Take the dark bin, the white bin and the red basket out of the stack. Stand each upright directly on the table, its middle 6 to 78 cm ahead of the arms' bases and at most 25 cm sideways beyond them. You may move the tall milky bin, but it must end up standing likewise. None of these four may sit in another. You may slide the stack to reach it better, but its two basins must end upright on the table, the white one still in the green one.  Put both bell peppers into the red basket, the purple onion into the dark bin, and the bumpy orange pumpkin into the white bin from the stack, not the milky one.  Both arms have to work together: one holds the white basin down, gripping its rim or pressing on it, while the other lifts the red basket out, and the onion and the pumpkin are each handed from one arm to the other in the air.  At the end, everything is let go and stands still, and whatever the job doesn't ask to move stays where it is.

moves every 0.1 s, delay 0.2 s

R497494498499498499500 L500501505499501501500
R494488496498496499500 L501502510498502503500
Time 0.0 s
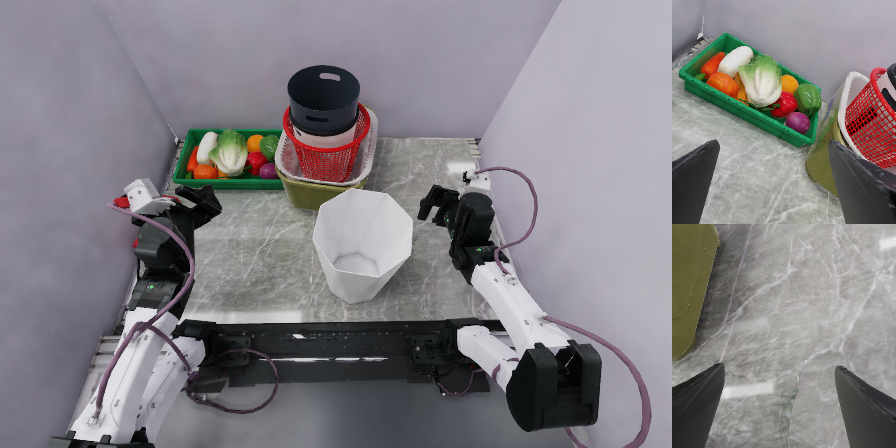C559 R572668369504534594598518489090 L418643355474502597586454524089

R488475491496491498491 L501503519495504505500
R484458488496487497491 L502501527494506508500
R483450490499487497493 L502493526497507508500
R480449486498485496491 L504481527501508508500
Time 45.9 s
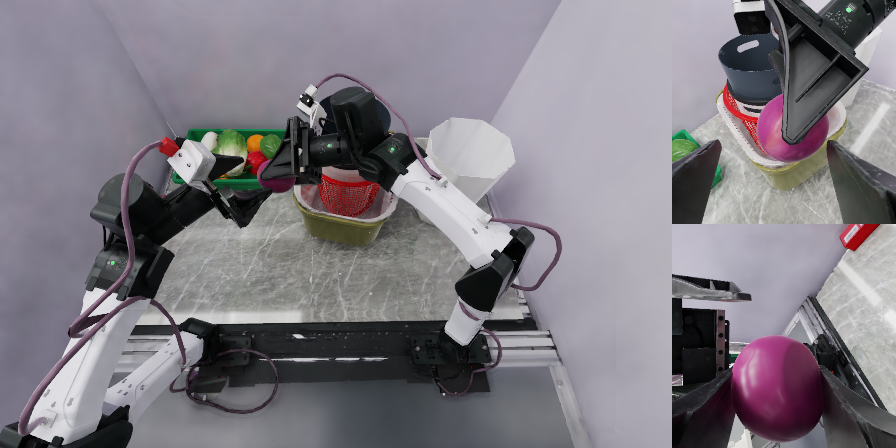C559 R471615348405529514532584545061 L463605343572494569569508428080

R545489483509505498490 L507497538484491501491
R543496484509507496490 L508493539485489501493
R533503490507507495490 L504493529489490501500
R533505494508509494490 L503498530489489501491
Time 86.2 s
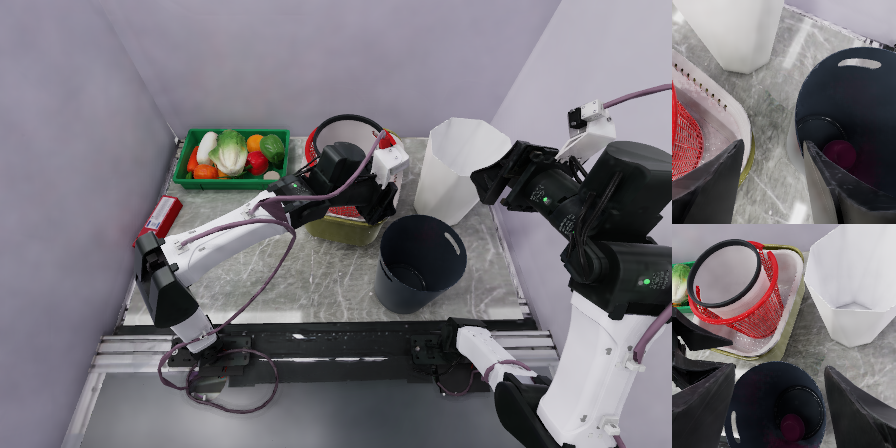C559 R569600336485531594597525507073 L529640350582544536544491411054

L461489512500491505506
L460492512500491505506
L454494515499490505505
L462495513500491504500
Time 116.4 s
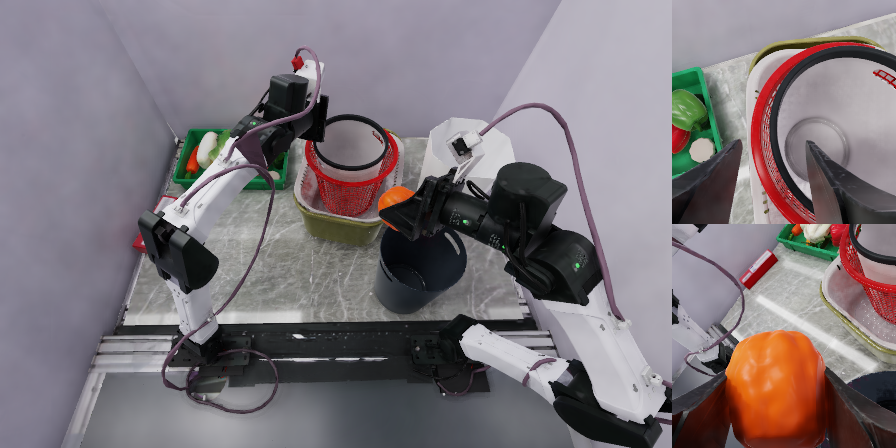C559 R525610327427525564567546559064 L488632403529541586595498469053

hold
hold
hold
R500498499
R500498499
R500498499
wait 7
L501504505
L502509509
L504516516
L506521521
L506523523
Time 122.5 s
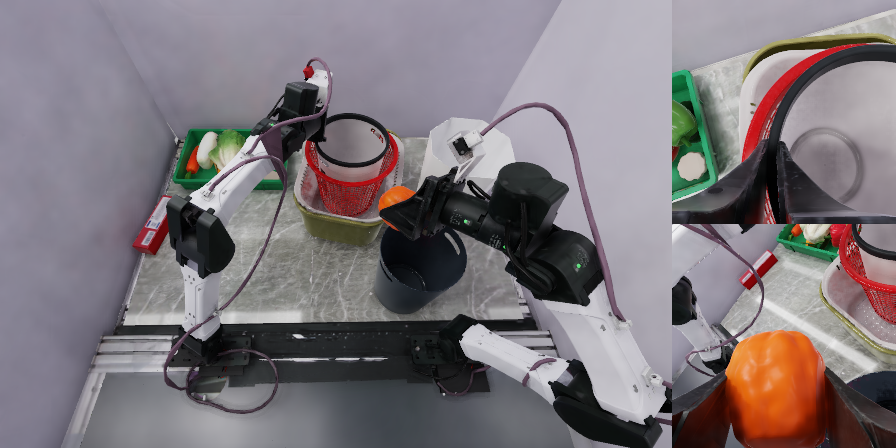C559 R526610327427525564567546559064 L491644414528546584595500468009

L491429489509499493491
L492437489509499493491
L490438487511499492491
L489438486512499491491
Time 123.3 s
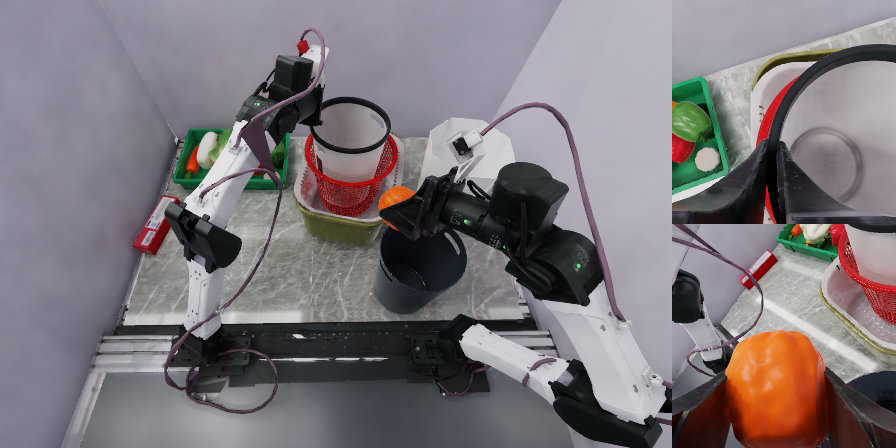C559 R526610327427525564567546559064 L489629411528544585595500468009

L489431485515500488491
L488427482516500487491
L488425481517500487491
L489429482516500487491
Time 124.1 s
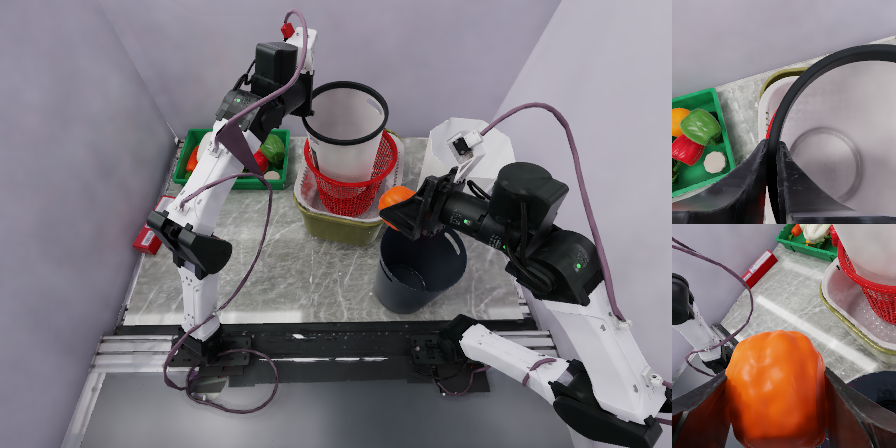C559 R526610327427525564567546559064 L484615406530535589595498469009

L488429480517500486491
L485422475518500485491
L487426477517501485491
L489432480516501486491
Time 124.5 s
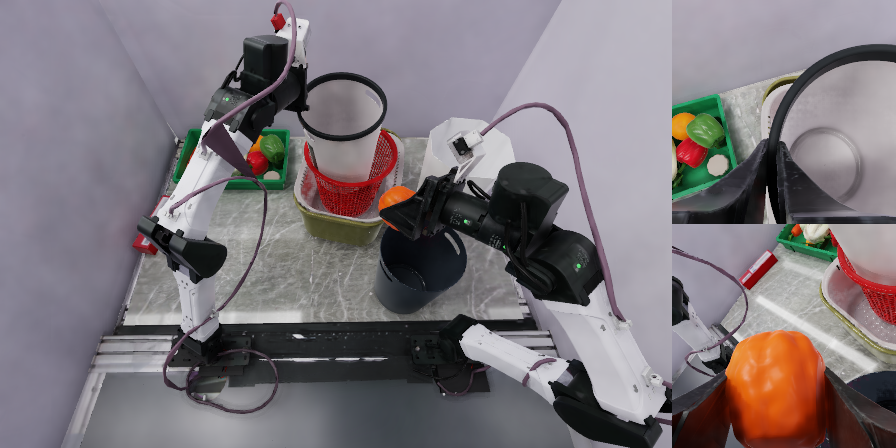C559 R526610327427525564567546559064 L482609404530531590595497469009

L486427476518501485491
L489432479517501486491
L487427475518501485491
L489431478517500486491
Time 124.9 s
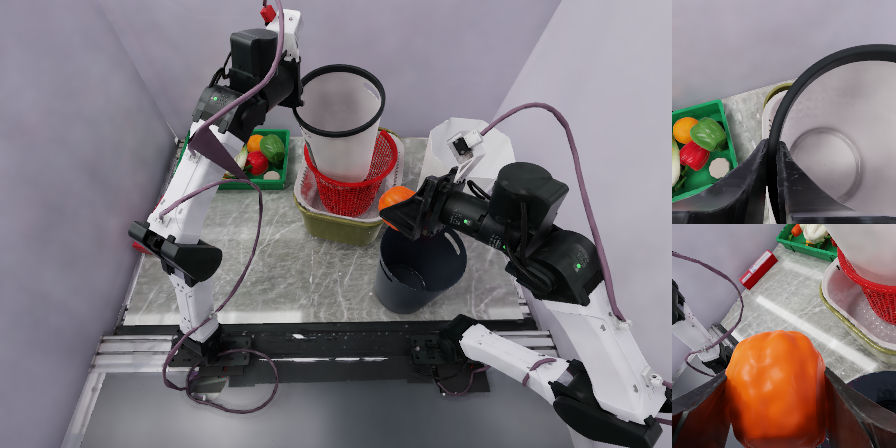C559 R526610327427525564567546559064 L481605401531528591595495469009

L485426473518500486491
L487431476517500486491
L483423470519500486491
L484426471519500486491
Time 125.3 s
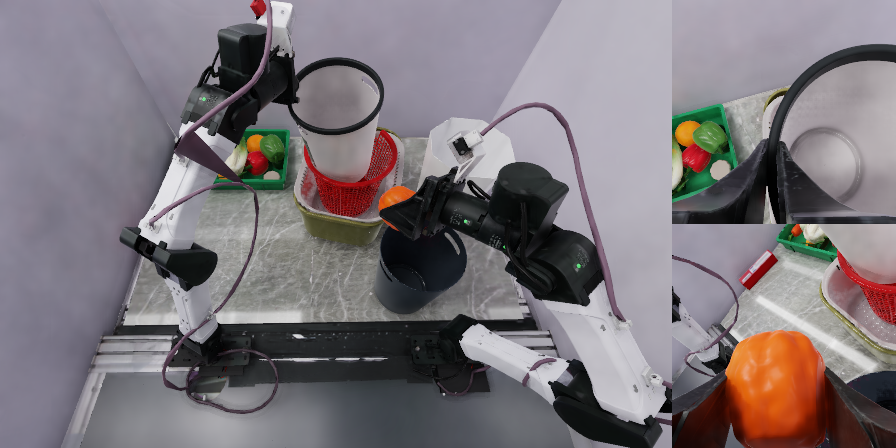C559 R526610327427525564567546559064 L479600399532524592595494468009

L485430473518501487491
L485430472518501487491
L483427468521501491491
L485434472520501492491
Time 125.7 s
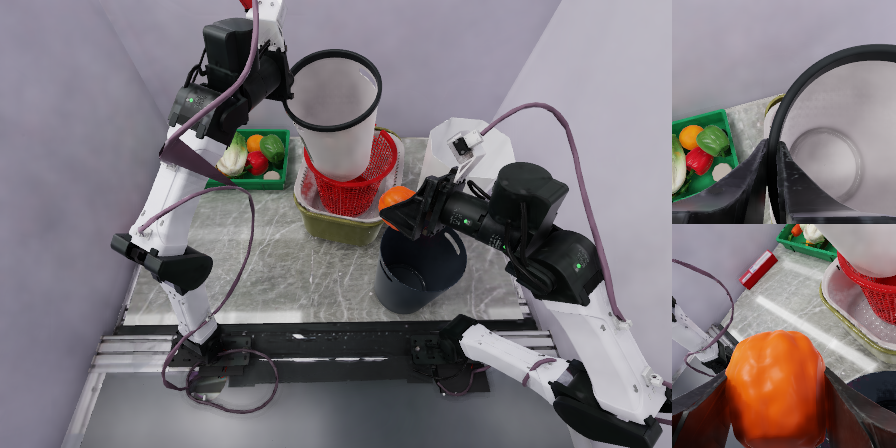C559 R526610327427525564567546559064 L476593395533519593595493468009

L482428466524501495491
L485434470522501495491
L485431466526501500491
L486429464530501504491
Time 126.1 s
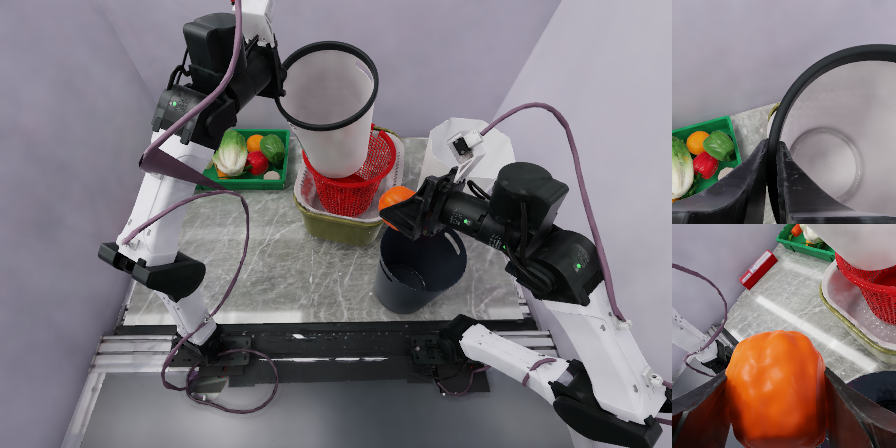C559 R526610327427525564567546559064 L473588390533514593594497467009

L486431460533500508491
L489435464530500504491
L489433462532498505491
L489437462533496506491
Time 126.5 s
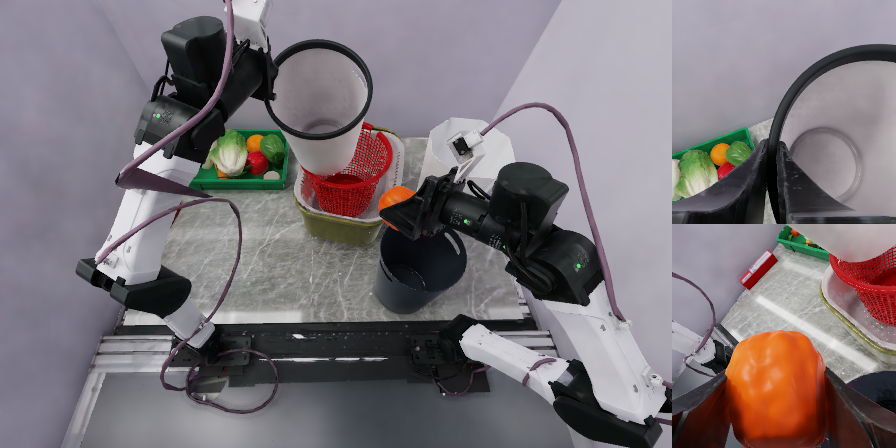C559 R526610327427525564567546559064 L472583384536506593592513464009

L491442459535494508491
L495447455536493509491
L495449455538492508491
L496457458537488508491
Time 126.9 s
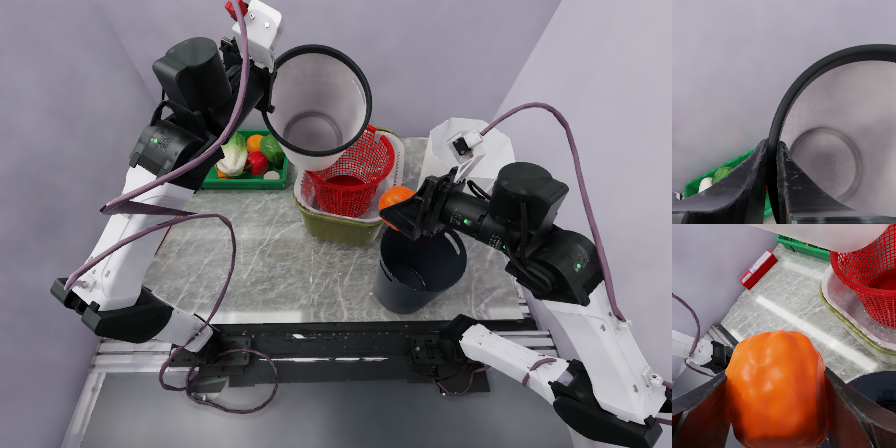C559 R526610327427525564567546559064 L473580377537497593589530466009

L497463460537486507491
R497503505502498501490 L500470462535484506491
R494506509504497502490 L501475463533483505491
R490511516506495503490 L499479463530481503491
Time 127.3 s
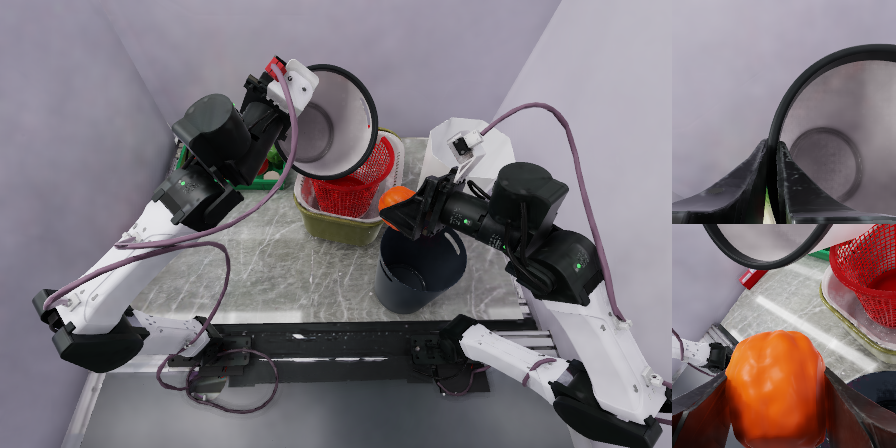C559 R526610327427525564567546559064 L480582367538481591581553477009

R486518521508492504490 L497482463528480502491
R488514516507492503490 L487476471522483498491
R490506511507493503490 L488480473520483498491
R491498504507494503490 L490484473518483498491
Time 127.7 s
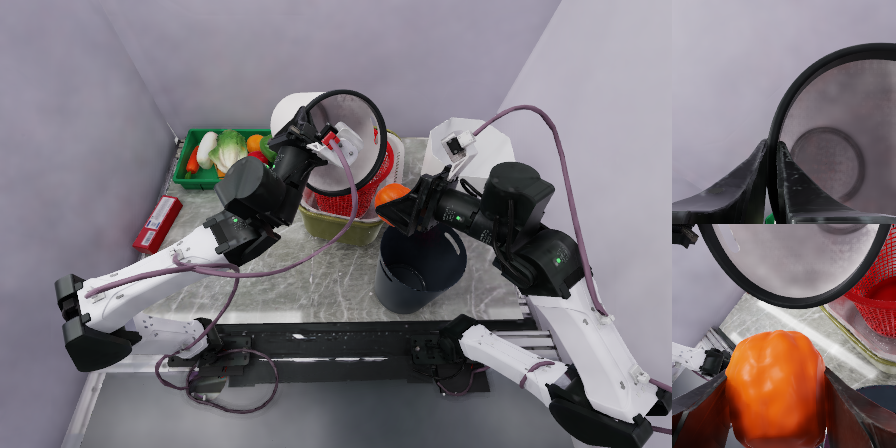C559 R524615333425522563565546561064 L489588357532467589572569500009

R492500504505495502490 L493487472516486498491
R495506504503497501490 L497491473513489499491
R496508503 L494491476511490500491
R497509503 L491490477510490499491
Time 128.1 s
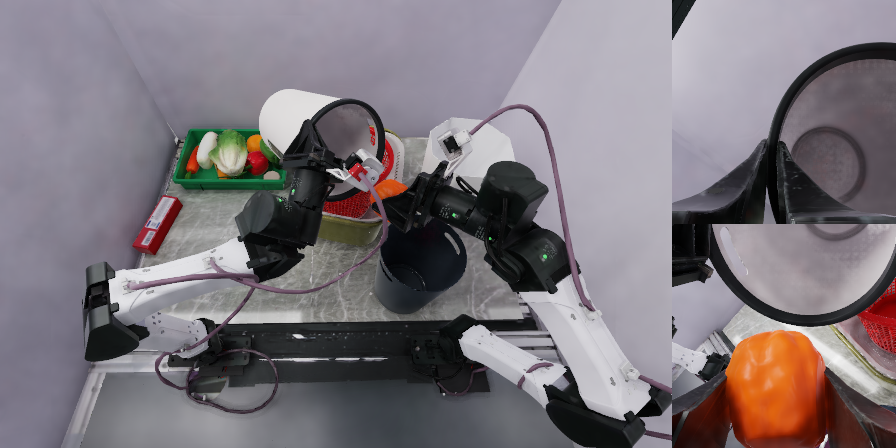C559 R522613333422515561560544566064 L492590352523459589567573516009

R498509502 L493490478509492500491
R498508502 L495492481508494500491
R499507502 L495491486507497500491
R500503501 L496490487506498500491
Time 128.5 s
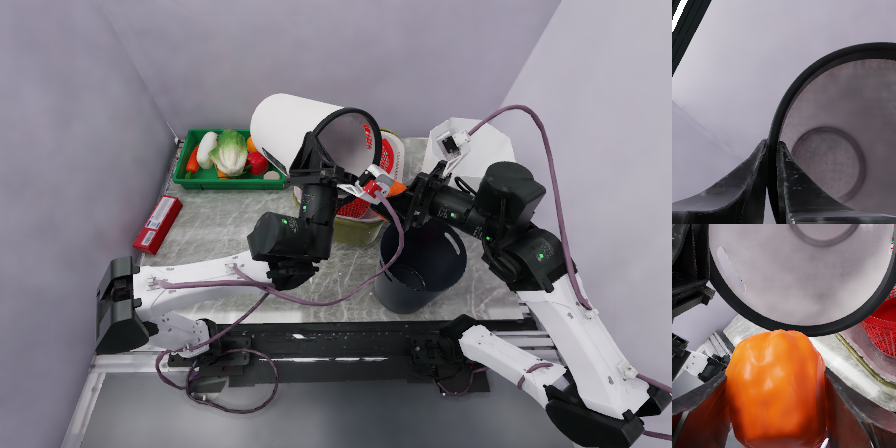C559 R522614334422515560560544567064 L491591348516457589564573524009

L498491487506498501491
L501493486506499502491
L504495486506499503491
L504495487506499504491
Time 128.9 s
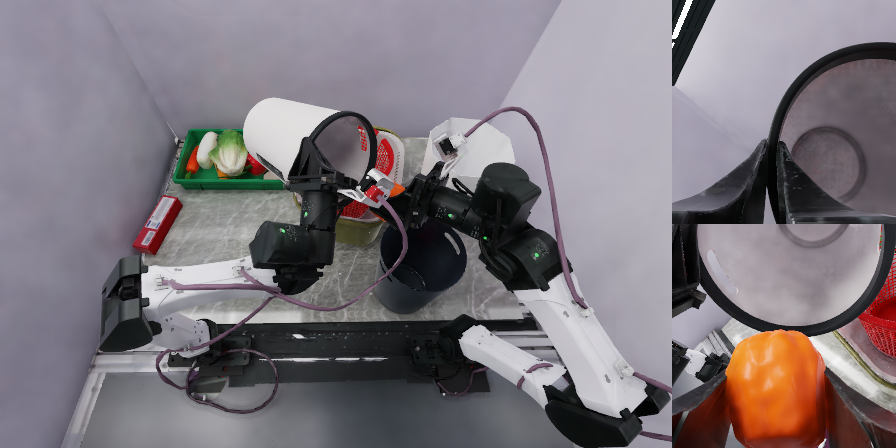C559 R522615334421515560560544567064 L490592346511456589562573528009

L502492489506500503491
L502491491506501503491
L502489493506502502491
L503489493506503502491
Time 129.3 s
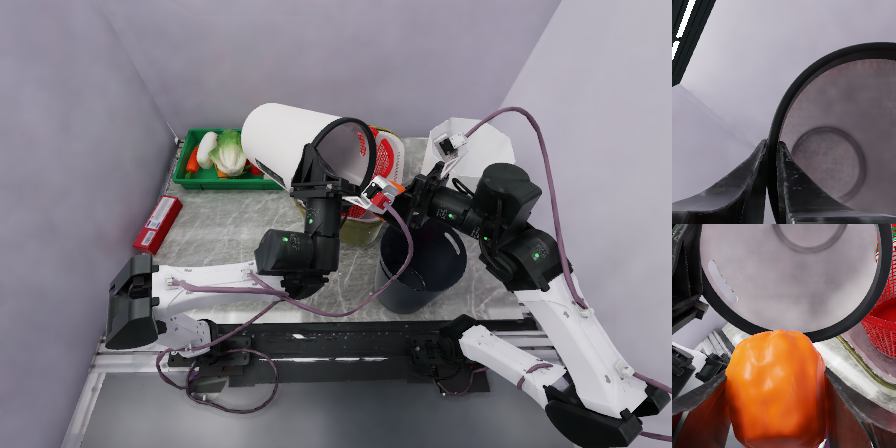C559 R522615334421515560559544568064 L491594344509457590560574530009

L504489493506503502491
L504489493506503502491
L504490494506503502491
L504491495506503502491
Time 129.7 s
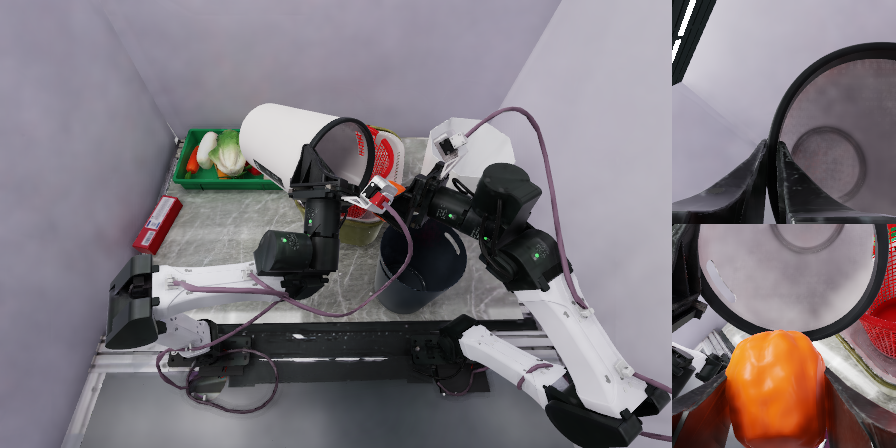C559 R522615334421515560559544568064 L490593344509456590560574530009

L504491496505503502491
L504492497504503501491
L503494498503502500491
L501496499
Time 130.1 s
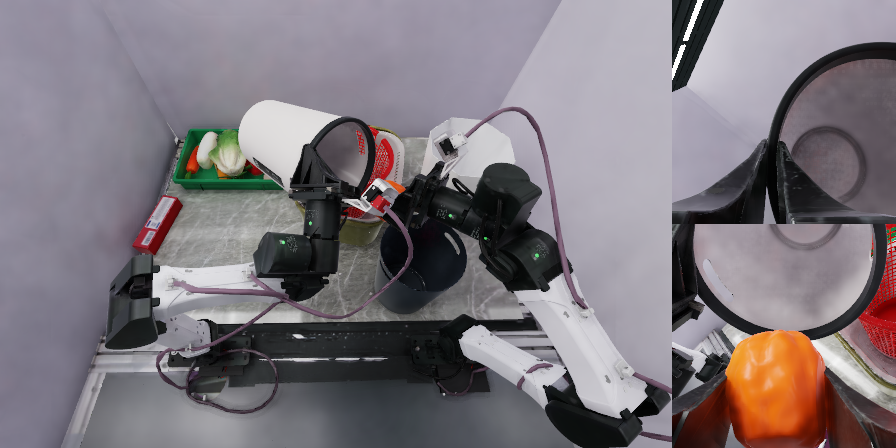C559 R522615334421515560559544568064 L491592343511454588559574532009

L500497500
L499498500
L498499500
L498499500
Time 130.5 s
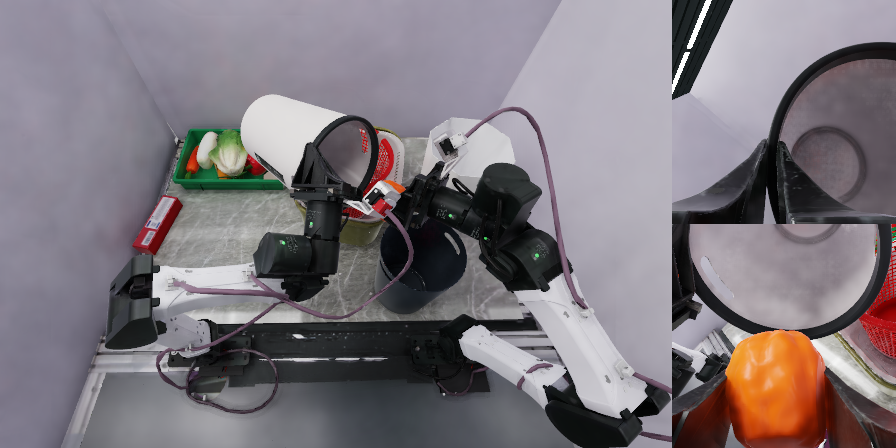C559 R522615334421515560559544568064 L492591343512452587559574532009

hold
L498499500
L498499500
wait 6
R495502505499501499490
R490503510498502499490
R479504519497505498490
R470503527497506497490
R470499527499507498490
R471490531502508501490
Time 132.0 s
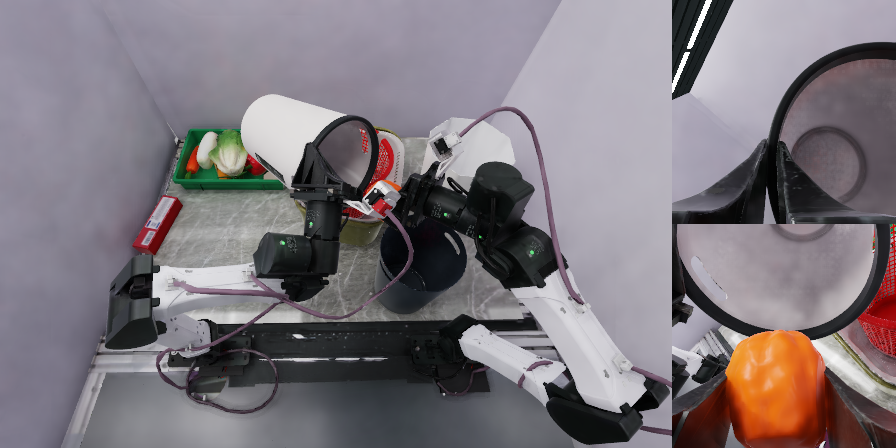C559 R518619337423521560562544565064 L492591343512452587559574532009

R473482531504509503490
R477472525506507506490
R475473524506505506490
R476477521506504506490
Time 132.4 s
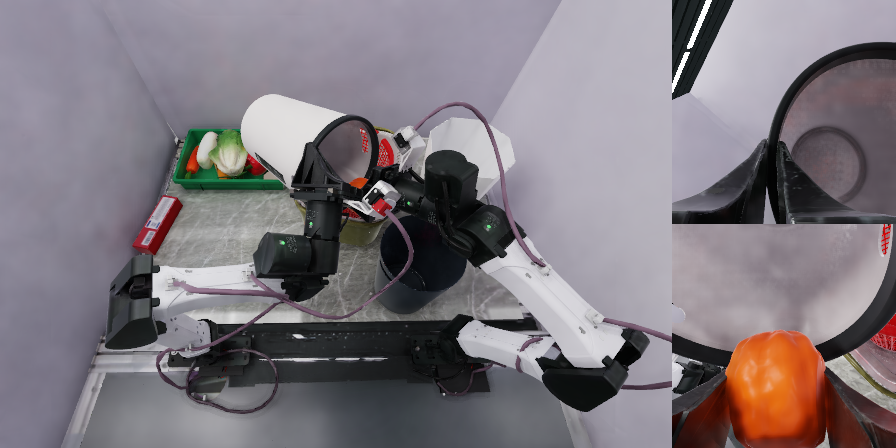C559 R510625345428529563568543559064 L492591343512452587559574532009

R476477518506503506490
R481478514506502506490
R483477511505501506490
R485477510505501506490
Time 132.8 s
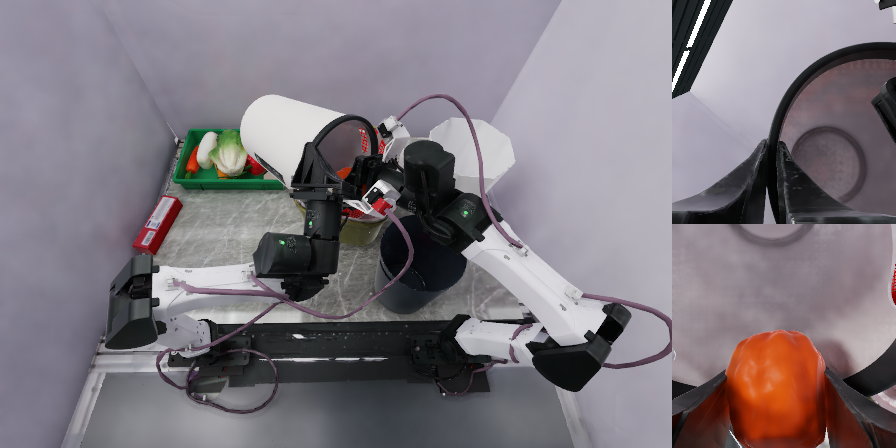C559 R504625351430528565570542557064 L491591343512453587559574532009

R485478510505501506490
R484479509505500506490
R485480508504500505490
R487481507504500505490
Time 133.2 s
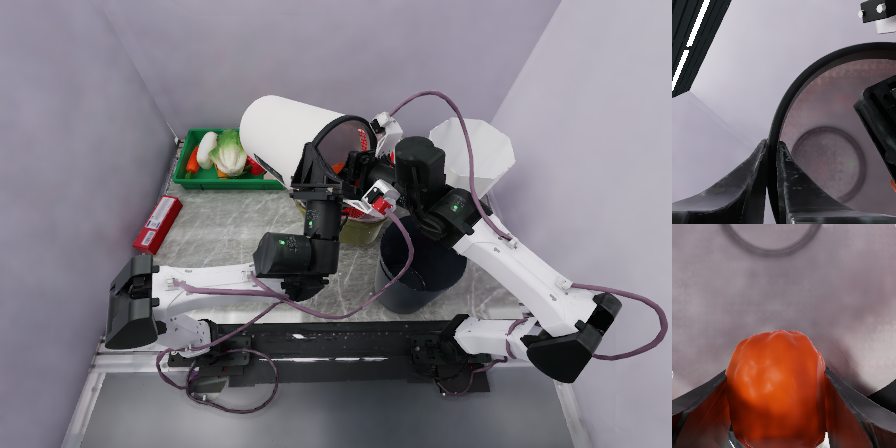C559 R501625354430527566570542557064 L491591343511453587559574532009

R487482507504500504490
R487483506504500504490
R488483505504500504490
R490483504503500504490
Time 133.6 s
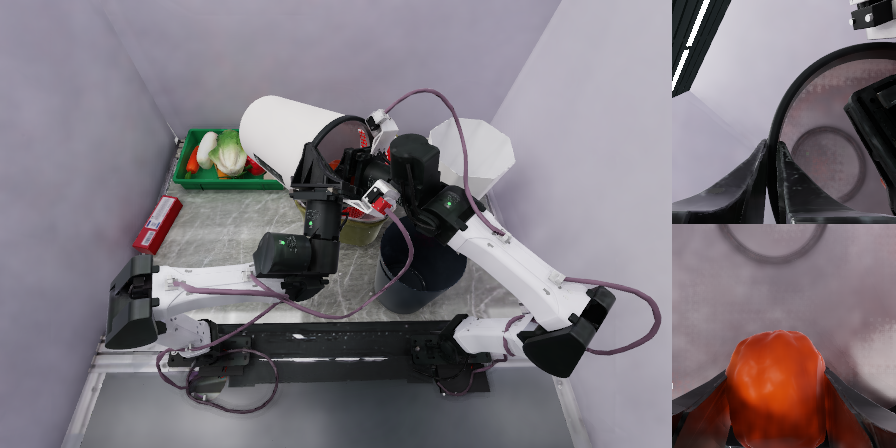C559 R499624355430526566570542557064 L491591343511453588559574532009

R492483503503501504490
R493483502503501504490
R493483502503500504490
R493483502503500504490
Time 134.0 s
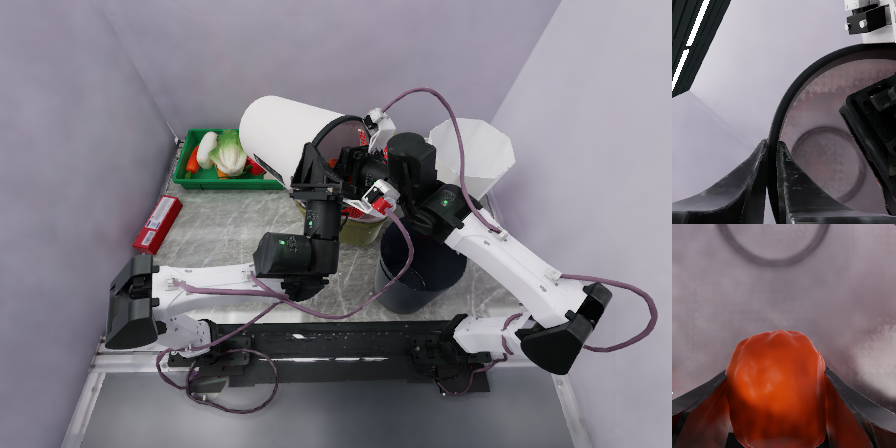C559 R499624356430526566570542558064 L491591343511453588559574532009

R493484501503500504490
R495488500503500503490
R498491499502500502490
R500494500
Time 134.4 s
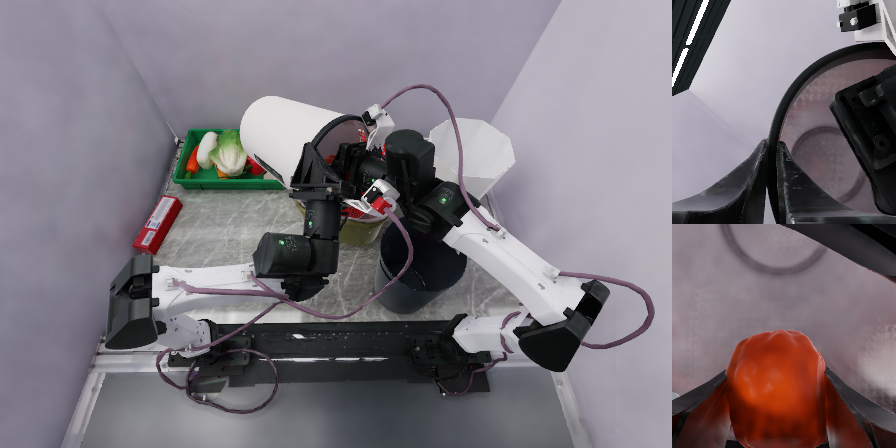C559 R497622356429523567569543558064 L491591343511453587560573532009

R501496500
hold
hold
hold
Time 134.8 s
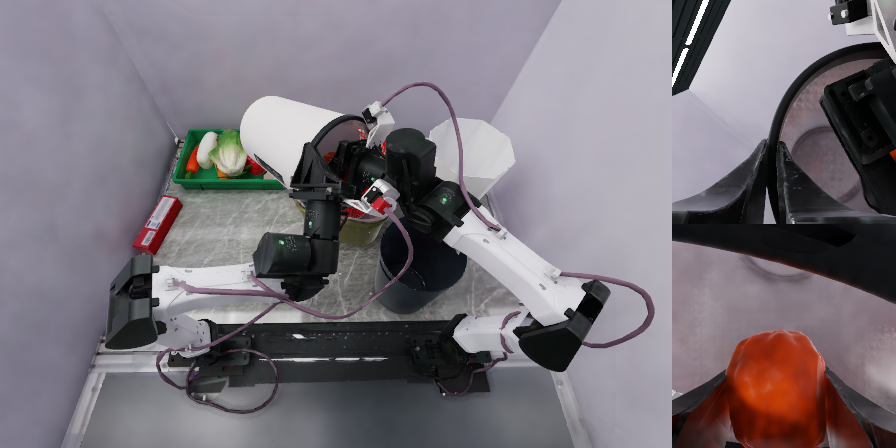C559 R497620357429522567569543559064 L491591343511453587560573532009

R501501500500500500514
R501501500500500500514
R501501500500500500513
hold
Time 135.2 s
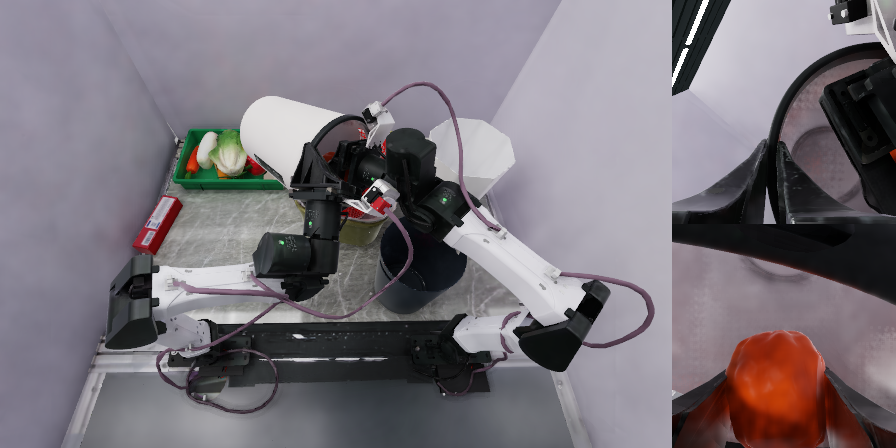C559 R497620357429521567569543559075 L491591343511453587560573532009

R501502500
R501502500
R501502500
R506501495
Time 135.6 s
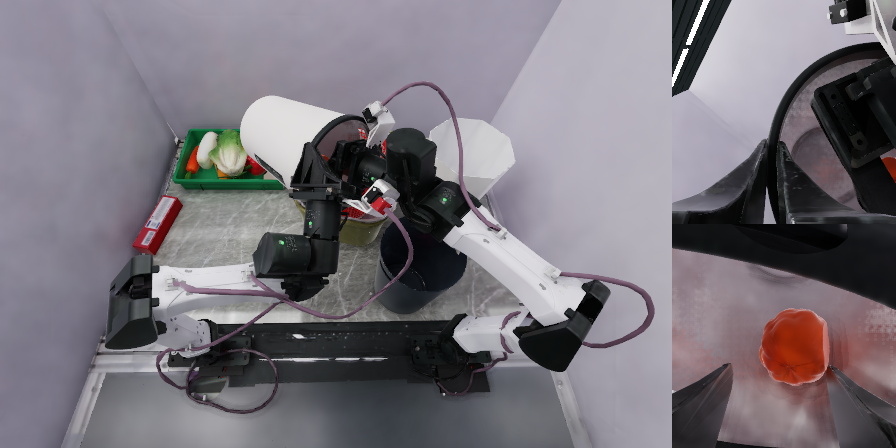C559 R497620357429521567569543559077 L491591343511453587560573532009

R511500491
R522497481
R532497473
R533503473498500498500
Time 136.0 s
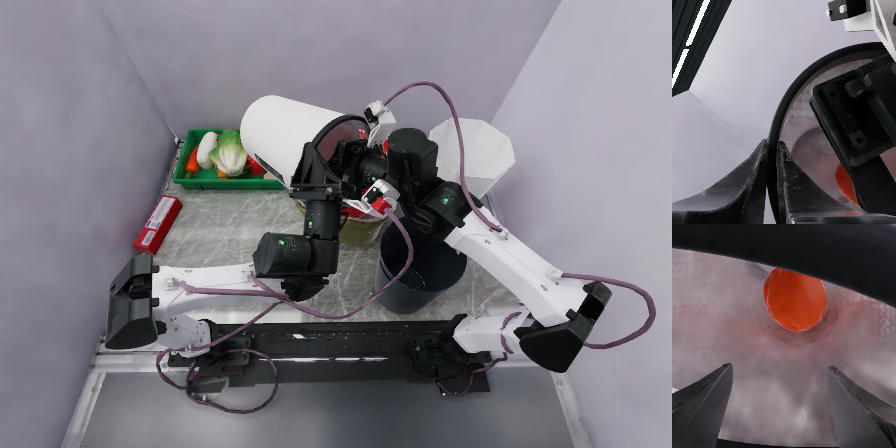C559 R497618356429520568568543559077 L491591343511453587560573532009

R535507473496500497500
R533514474495499495500
R535519472493499493500
R538518474493500493500 L498501500498501501491
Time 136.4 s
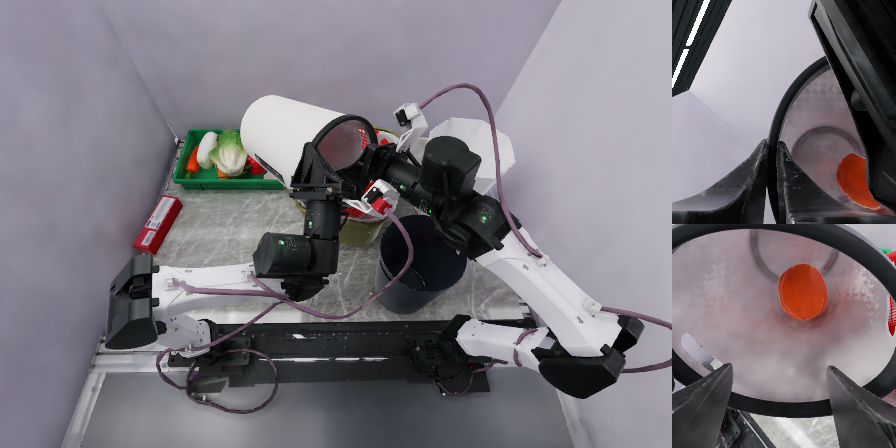C559 R507611348429513569567543560077 L491591343511453587560573532009

R541515477494502493500 L497502500497502500491
R540515481494503492500 L495502499495502500491
R540514491494506490500 L490504498492502498491
R540512498494508489500 L488507498489503498491
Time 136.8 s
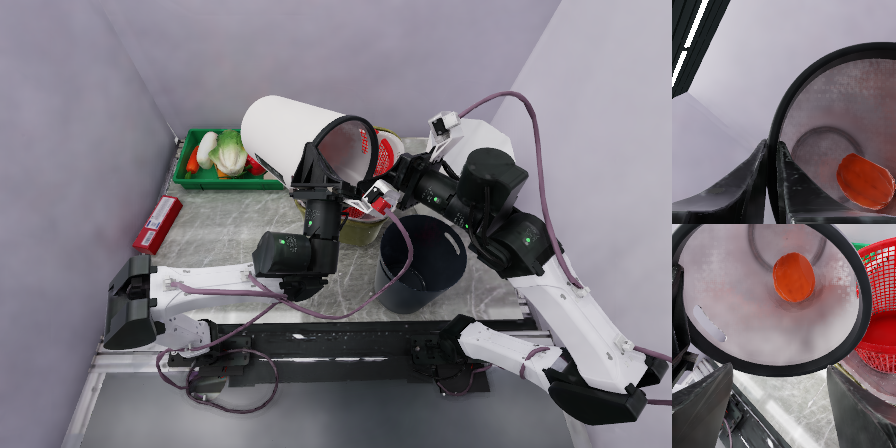C559 R520608341431513571569544558077 L491591343512453588560574531009

R542505503495510490500 L486511499486503498491
R544500503496512490500 L485516501483502499491
R544498501496512490500 L485521502482501499491
R544498500496513490500 L487525503481500500491
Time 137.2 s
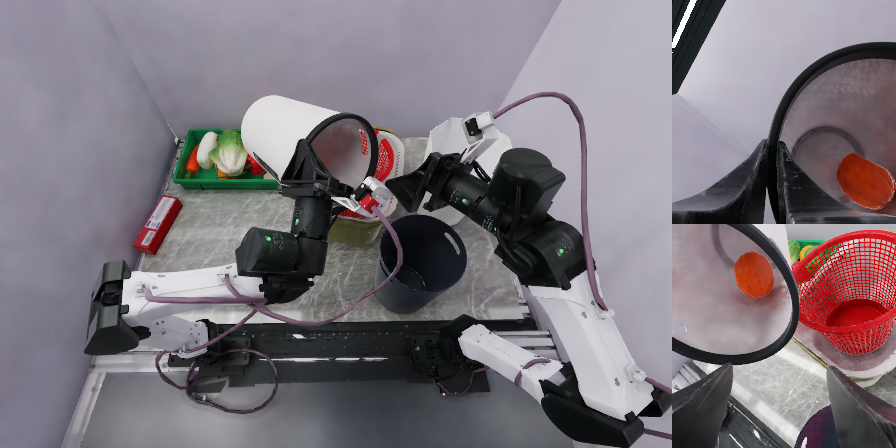C559 R533607341442519579578541548077 L488588341517457589563573524009

R544500498495514490500 L488526503481499500491
R544503496494514490500 L488525502481499500491
R542504494494513490500 L486521501482498499491
R543504490493514490500 L482517500482498497491
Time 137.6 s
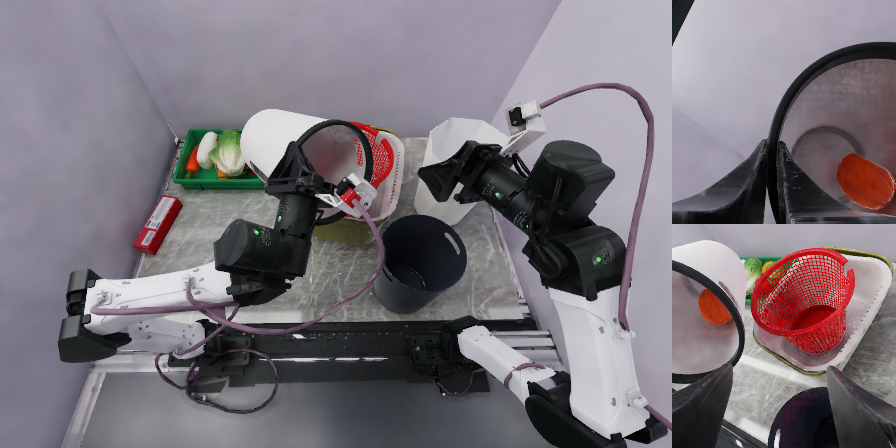C559 R549601342459520589588535532077 L485590341522469592564576510009

R541504488492514490500 L479515500483497496491
R533506488492511492500 L479515500484495496491
R526509490492509493500 L477516500483495496491
R520513491491507494500 L476516501482495497491
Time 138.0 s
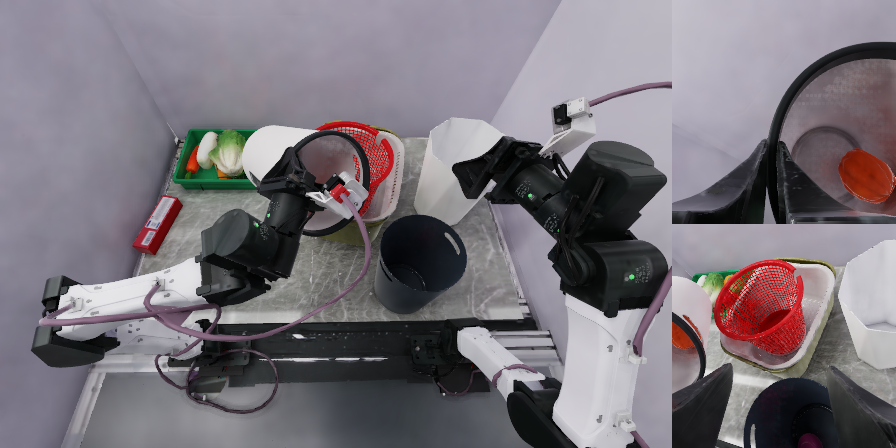C559 R562597339476522595594530517077 L483592340527479594564577498009

R512513494491503495500 L473516500481495497491
R506512497493501497500 L470515500481495496491
R502512499493499498500 L467516500479496496491
R499513501494498498500 L465518501478495496491
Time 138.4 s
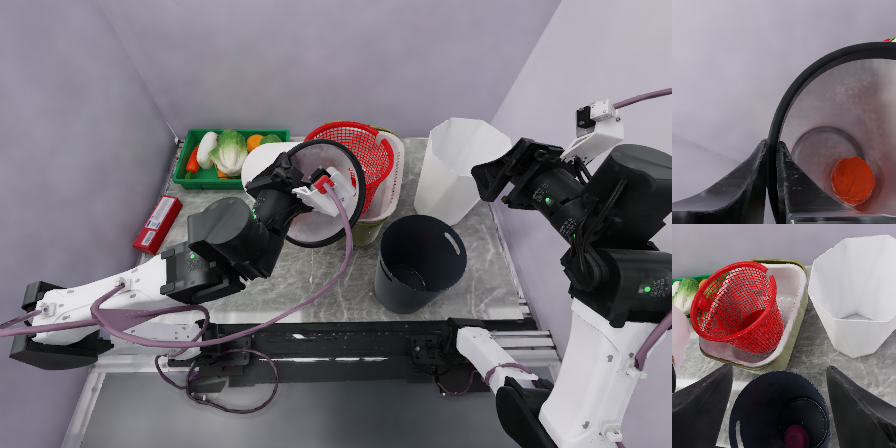C559 R569597336487525596596526507077 L480593338533495594564575482009

R499512501494498499500 L463519500476495497491
R499510501495498499500 L463521499475495497491
R499509501495499499500 L466525498475496496491
R500506501497499499500 L471530498475497495491
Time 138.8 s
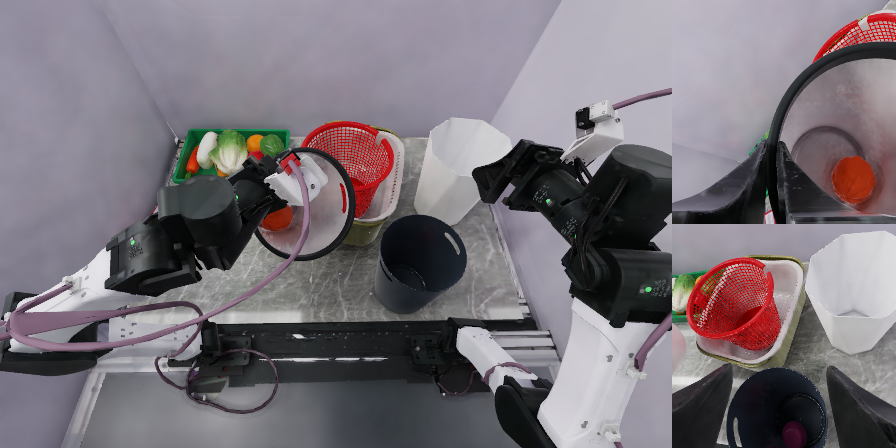C559 R569598336486527595596525507077 L474594337540511591564568464009

R500503500 L483541497476500494491
L491545496478502491491
R500498498 L499544498480503487491
R500498498 L506546502482504485491
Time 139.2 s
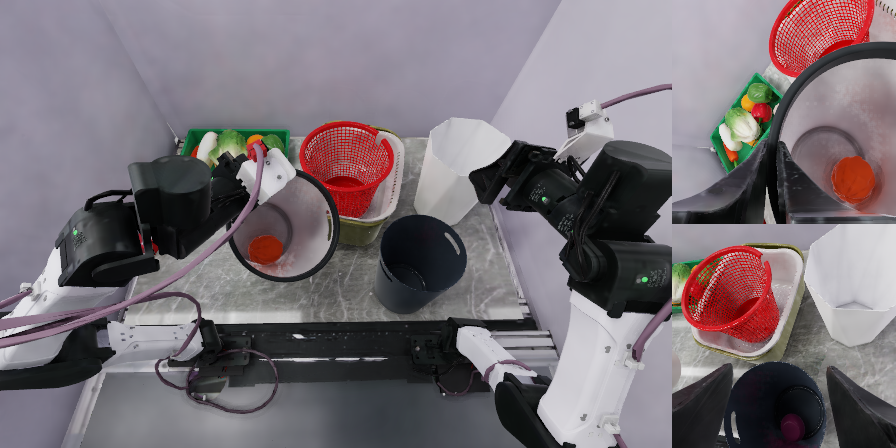C559 R569600337485531594597525507077 L467602334548533581561554442009

R500498498 L508533508487500488491
R500498499 L516530518490499488491
L523525526493499486491
L525528532493498486491
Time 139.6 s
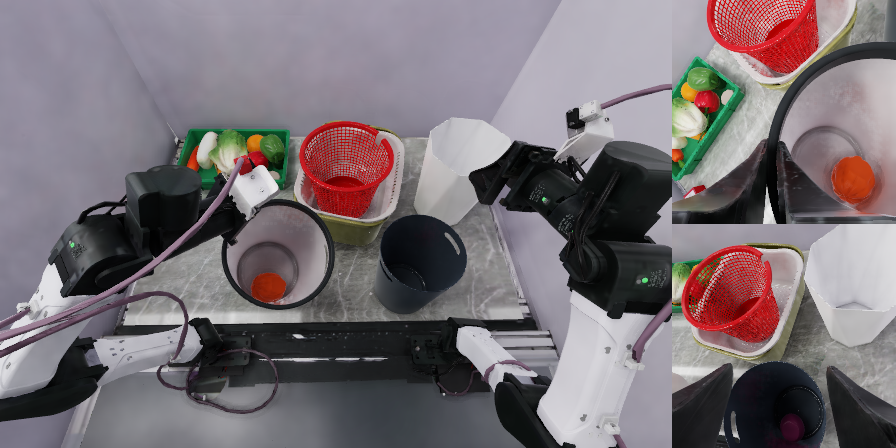C559 R569600336485531594597525507077 L467617329560546566557533425009

L525528537493497485491
L528523538495498484491
L531524541495498484491
L525518538497496487491
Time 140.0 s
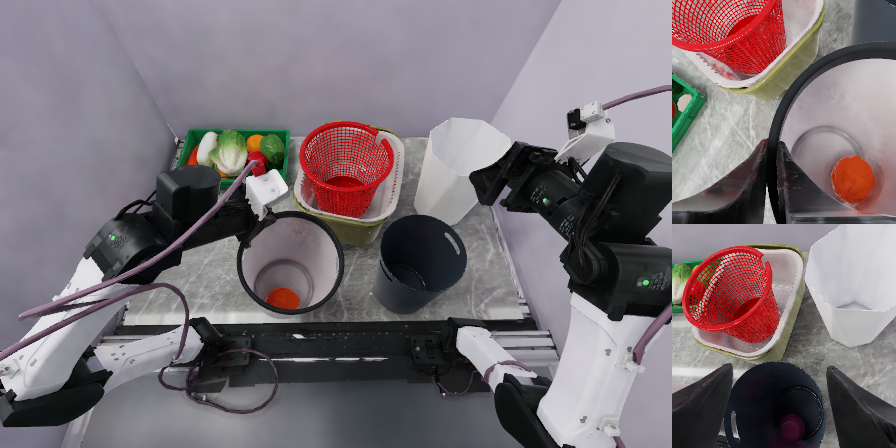C559 R569600336485531594597525507077 L473629332568549555554517418009

L523521538496496488491
L520523537496496488491
L519528537496495488491
L514522533497494491491
